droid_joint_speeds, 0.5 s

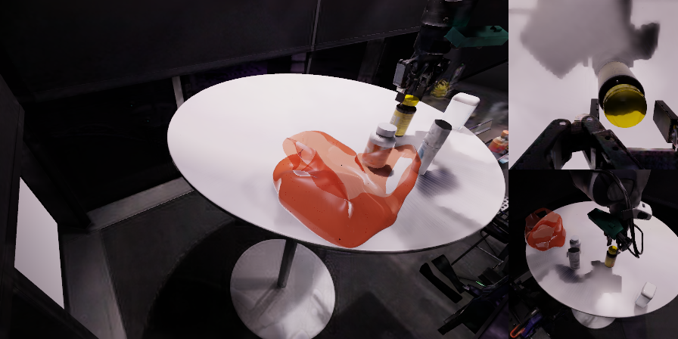R joints -10 27 -6 -115 5 140 -3, 582 -167 108, 0 -1 -100, 26 96 -1, 56. Camera 282 521 350, 64 -44 -63, -54 -84 4

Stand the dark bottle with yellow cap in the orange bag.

[-0.01, 0.00, 0.00, 0.01, 0.00, -0.02, 0.01, 0.45]
